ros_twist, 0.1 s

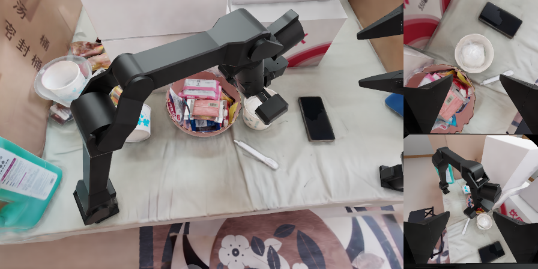R 107 -106 386, 28 73 -62, 94 -34 1, 86. L 209 -11 144, 14 -27 -95, -89 -46 0, 86. Camera -101 148 619, 43 -4 -90, -9 -100 0

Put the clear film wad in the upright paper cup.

right_twist: {linear: {x: 0.000, y: 0.000, z: 0.000}, angular: {x: 0.00, y: 0.00, z: 0.00}}
right_gripper: {position: 0.086}
left_twist: {linear: {x: 0.011, y: -0.011, z: -0.013}, angular: {x: 0.00, y: 0.00, z: 0.00}}
left_gripper: {position: 0.086}
